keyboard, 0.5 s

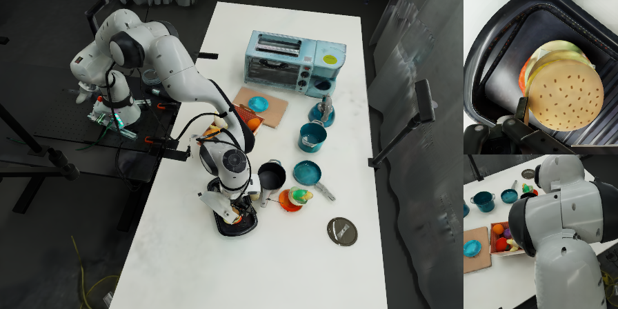R 9 1055 446, -2 100 1, -77 -2 64, 88. Camera 1112, 1 84 54, 100 -1 0

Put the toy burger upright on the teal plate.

> f14
